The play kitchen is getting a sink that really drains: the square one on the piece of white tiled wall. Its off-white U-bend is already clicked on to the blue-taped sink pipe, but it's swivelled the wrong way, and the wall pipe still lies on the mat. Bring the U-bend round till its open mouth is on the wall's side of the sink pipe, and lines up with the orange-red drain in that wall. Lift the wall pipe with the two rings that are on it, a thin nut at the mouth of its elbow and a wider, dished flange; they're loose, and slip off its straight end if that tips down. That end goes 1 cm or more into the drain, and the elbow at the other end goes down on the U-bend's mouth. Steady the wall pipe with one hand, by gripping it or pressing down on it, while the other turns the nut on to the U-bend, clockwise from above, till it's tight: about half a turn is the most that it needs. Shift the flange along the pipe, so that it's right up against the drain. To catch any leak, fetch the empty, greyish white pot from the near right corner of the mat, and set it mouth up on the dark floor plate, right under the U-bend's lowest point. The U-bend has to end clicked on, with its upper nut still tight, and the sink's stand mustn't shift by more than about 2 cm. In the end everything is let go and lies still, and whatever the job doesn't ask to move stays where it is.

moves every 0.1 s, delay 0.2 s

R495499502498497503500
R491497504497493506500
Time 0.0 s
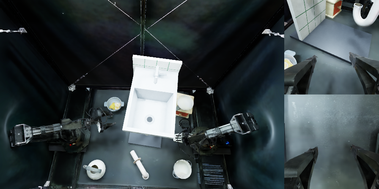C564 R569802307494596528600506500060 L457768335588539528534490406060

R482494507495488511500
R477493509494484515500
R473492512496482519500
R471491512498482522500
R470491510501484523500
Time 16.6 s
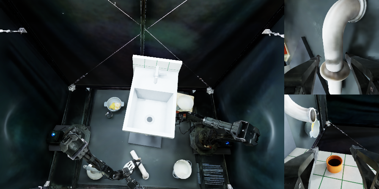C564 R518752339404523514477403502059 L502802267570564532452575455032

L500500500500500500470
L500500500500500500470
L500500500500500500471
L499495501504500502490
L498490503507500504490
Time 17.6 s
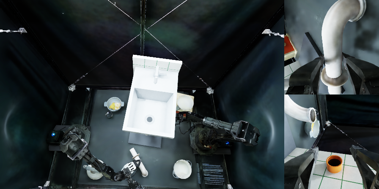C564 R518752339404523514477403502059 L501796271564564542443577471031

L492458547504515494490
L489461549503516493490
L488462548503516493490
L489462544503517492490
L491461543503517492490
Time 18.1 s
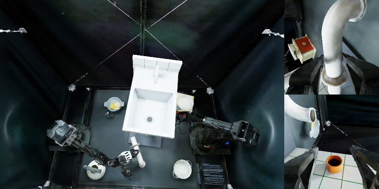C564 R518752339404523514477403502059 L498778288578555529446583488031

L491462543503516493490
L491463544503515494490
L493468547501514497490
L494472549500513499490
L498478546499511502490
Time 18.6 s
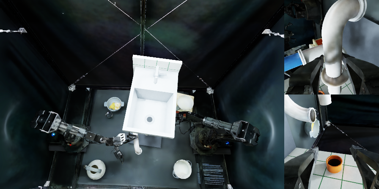C564 R518752339404523514477403502059 L496760307589545511454589503031

L500486532500507503490
L502485534502507506490
L508487540502509509490
L513490552500508512490
L520497546494505511490
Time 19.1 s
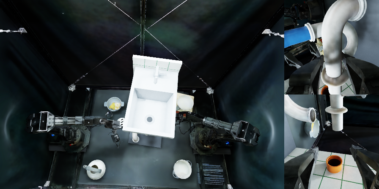C564 R518752339404523514477403502059 L497753324586551498449585511031

L526499534491504509490
L525500520490503506490
L521500512492503504490
L513499507495501502490
L507498503497500500490
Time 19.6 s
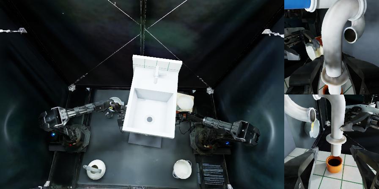C564 R518752339404523514477403502059 L505753338577562487438578507031

L504497501
L503497501
L504497501
L503496501
L502498501
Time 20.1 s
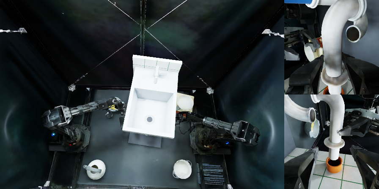C564 R518752339404523514477403502059 L507753339577563486437578507031

L502498500
hold
hold
hold
hold
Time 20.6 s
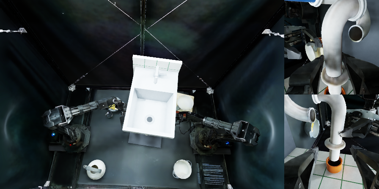C564 R518752339404523514477403502059 L507753339577562486438578505031

hold
L500501504500501499490
L500501507501501498490
L500501511
L501501513501499498490
L501501513
L501501514
L502501516501500500490
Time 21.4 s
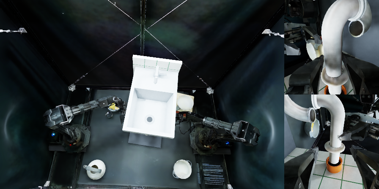C564 R518752339404523514477403502059 L508753343579560486440580507031

L502501519
L502501517502500500490
L501501515503500500490
L501501507
L500500502
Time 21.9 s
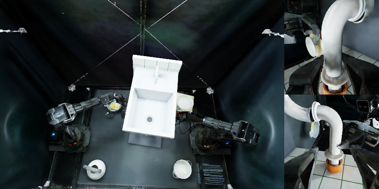C564 R518752339404523514477403502059 L509754350579560488440580509031

hold
hold
hold
hold
hold
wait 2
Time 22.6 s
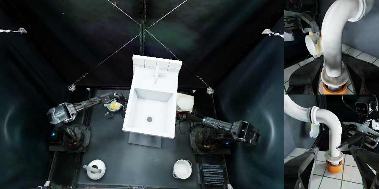C564 R518752339404523514477403502059 L509754351579561488440580510031

R491504501 L500501500501499500490
R482506503 L499502500
R473509503 L499503498503499500490
R468510504 L498505496503499500490
R468509504500500500494 L498504495504500500490
R470508504500500500494 L499503494504501499490
R476505503500500501489 L498501494
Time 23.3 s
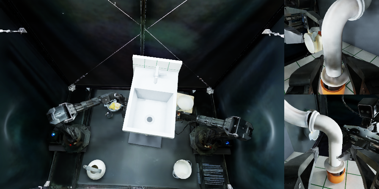C564 R508756341404523514477403502057 L509755352579561492440579511031

R481503503500500501492 L498502495
R489501502 L498502496
R495499500 L498503495
R499498500 L498503495
R499498499 L498502496
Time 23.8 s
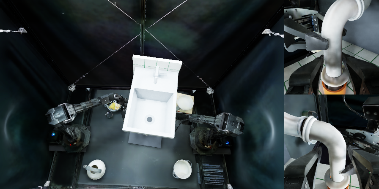C564 R500758342404523514477403502047 L509755352580560493441580513031

L499501496
R499498499 L499502497
L500501498
hold
hold
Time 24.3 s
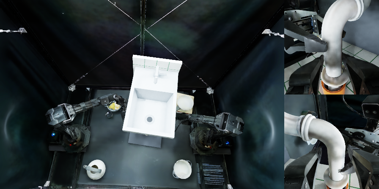C564 R500757342404523514477403502047 L508755351580560493441580513031

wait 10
R500501500501500498500
R500501501502500496500
R500500500501500496460
R499498499500500498460
R500499499500500499468
R501500499500500500471
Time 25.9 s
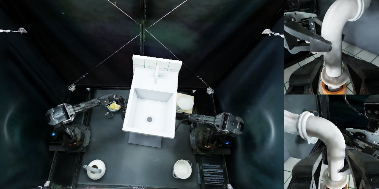C564 R500757342404526514474403500029 L509755351580560493441580514031

R501500499500500500471
R501501499500500500471
L500500501500500501524
L500500501500500501524
L500500501499500500520
L501499501
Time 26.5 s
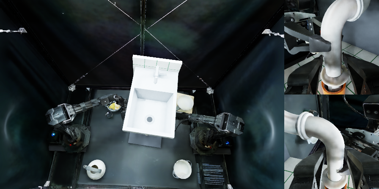C564 R500757342405526515474403500029 L508756350579561493440579515050

L501498501
hold
L501498501
L492491502
L484485502
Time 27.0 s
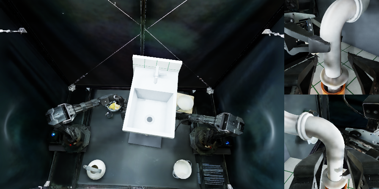C564 R500757342404526515474403500029 L508756350579561492441579514054

L476480502494497496500
L470479500488495493500
L477491496477493489500
L485502493470491485500
L490509490466489483500
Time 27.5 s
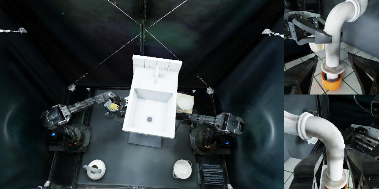C564 R500757342404526514474403500029 L501750350584553487446584501054

L491511489465488482500
L491514486464487482500
L490518484464486483500
L490520478465485484500
L491521472466486485500
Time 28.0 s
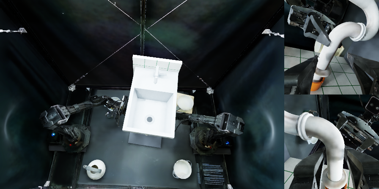C564 R500757342404526514474403500029 L497754346597520484474583450054

L496521468468486486505
L498519472470485487505
L500518477472483489500
L501516482474481490500
L501515485475480490500
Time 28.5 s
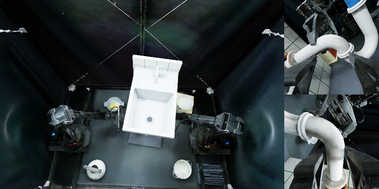C564 R500757342404526514474403500029 L496761335600494504506551414058

L500514486476479489500
L498513488478480490500
L497511489481481490500
L505505496485485491500
L513502502489488493500
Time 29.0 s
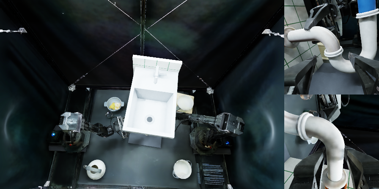C564 R500757342404526514474403500029 L496767330592486538540514409058

L519498510494492496500
L522497512498496499500
L516498509501491500500
L509499508502483501500
L504499503501480501500
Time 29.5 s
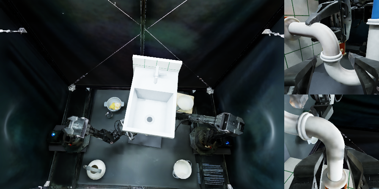C564 R500757342404526514474403500029 L504767333584485553553501415058

L502498496501481500500
L500497498501484500500
L500497499502488500500
L500497499502493500500
L500497499502498500500
